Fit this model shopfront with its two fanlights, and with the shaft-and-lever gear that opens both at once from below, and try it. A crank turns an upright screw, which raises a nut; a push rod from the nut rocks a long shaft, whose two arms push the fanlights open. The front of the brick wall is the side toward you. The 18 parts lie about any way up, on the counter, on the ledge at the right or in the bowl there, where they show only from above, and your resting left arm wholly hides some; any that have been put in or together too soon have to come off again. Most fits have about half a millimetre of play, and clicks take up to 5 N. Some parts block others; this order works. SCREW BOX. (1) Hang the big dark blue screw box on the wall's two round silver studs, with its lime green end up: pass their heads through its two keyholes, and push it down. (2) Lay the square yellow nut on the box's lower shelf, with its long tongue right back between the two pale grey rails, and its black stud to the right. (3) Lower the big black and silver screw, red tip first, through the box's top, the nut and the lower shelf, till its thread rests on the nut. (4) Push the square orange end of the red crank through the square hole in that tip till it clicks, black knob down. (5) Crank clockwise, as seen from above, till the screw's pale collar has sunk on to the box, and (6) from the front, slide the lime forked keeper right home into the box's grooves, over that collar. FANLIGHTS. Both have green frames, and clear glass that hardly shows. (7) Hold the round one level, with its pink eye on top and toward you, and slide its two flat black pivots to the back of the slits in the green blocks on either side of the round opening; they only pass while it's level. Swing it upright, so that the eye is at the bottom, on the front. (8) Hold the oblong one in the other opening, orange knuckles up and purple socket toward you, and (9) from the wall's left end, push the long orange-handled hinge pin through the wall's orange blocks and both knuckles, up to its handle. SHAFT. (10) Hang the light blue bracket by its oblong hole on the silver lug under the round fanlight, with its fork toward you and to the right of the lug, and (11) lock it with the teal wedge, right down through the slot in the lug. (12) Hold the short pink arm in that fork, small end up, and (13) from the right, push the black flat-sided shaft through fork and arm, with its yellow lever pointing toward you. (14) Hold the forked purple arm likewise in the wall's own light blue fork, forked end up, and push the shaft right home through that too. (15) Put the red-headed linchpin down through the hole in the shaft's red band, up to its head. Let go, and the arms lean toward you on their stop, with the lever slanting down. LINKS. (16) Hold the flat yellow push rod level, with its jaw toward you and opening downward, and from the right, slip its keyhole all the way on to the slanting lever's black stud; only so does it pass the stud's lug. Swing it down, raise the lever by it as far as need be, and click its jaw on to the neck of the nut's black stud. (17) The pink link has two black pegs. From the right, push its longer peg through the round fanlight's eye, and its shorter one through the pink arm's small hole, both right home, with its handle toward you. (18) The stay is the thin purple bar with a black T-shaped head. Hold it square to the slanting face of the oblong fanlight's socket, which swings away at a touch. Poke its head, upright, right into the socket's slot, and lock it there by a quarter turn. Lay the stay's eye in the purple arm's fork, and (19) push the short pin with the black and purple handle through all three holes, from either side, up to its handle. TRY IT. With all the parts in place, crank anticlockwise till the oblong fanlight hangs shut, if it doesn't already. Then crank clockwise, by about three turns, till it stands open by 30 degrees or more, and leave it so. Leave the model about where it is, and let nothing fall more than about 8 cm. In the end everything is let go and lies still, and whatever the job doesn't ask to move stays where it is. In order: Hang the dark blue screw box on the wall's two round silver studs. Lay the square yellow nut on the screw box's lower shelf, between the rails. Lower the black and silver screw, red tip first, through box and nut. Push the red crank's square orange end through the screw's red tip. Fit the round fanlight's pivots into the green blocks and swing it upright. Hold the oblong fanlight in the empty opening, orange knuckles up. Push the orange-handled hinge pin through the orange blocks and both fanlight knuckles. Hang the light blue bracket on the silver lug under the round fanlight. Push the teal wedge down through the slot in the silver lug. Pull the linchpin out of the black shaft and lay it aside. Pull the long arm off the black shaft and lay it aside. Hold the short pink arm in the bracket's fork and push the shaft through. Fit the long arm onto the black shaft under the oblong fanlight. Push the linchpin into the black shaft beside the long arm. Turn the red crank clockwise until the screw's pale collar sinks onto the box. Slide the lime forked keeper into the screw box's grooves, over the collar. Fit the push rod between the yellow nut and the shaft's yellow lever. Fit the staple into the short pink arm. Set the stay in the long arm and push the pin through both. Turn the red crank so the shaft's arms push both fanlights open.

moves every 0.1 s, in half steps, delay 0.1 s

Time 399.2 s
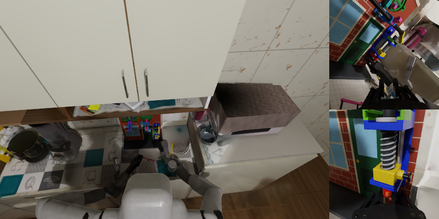C551 R487787416452498588588499548013e571754307 L466770371556496583557429458018e370727286

R527510508
R528508506498502500500
R528508504
R522504502
R510500499498502502500
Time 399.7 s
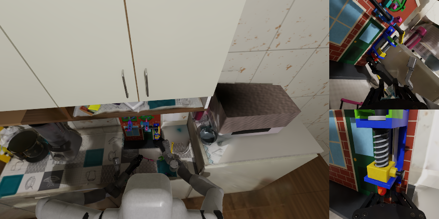C551 R490787417452499588588499548013e572753307 L466770371556496583557429458018e370727286

R504500498
hold
hold
hold
hold
R502500498500500500516
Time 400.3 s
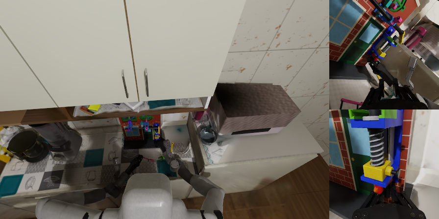C551 R491787416452499588588500548013e573753306 L466770371556496583557429458018e370727286

R502500498500500500516
R502502498500500500511
R508502503
R512500497
R517502489
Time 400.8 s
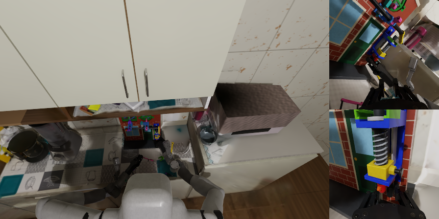C551 R491787415452499588588501548027e574753306 L466770371556496583557429458018e370727286

R516502477
R515502467
R515502461
R515504461
R508504477
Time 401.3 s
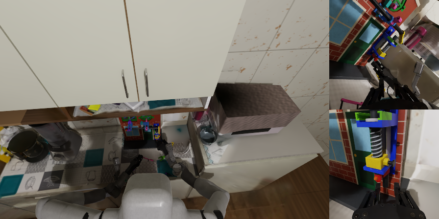C551 R496787408453499588588501547028e579753302 L466770371556496583557429458018e370727286

R501504490
R496500496
R498500496
hold
R498502498
